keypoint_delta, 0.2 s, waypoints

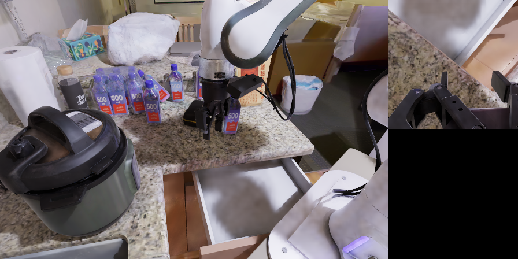R 55 391 483, 0 99 -16, -63 -13 -76, 60. Camera 522, 0 62 79, 100 0 0

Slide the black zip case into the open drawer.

R492482542500497515494509531
